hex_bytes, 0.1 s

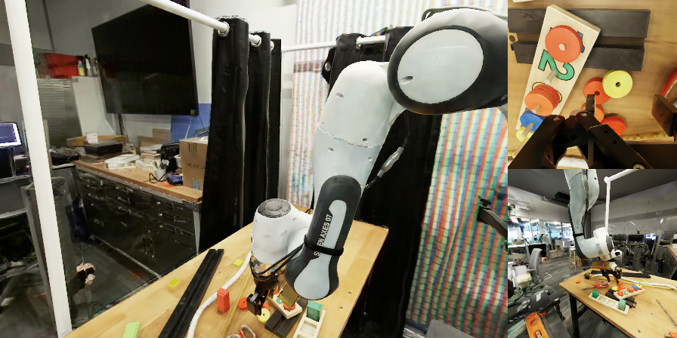R 25 540 575, -4 96 26, -59 19 -78, 55. Camera 606, 0 25 97, 100 1 0

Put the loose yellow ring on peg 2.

80D8088318127F980551F
